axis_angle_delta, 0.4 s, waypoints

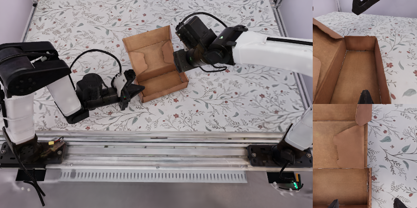R 300 -89 132, 53 22 -82, 39 -92 1, 63. L 222 57 64, 40 -89 -22, -92 -40 -1, 0. Camera -179 13 750, 45 -1 -90, 1 -100 2

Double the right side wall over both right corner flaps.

right position: 3.7 1.6 4.4; rotation: -0.53 0.71 -0.46 4.7; gripper: 6.4
left position: -0.2 0.3 -0.5; rotation: 0.60 0.79 -0.09 1.1
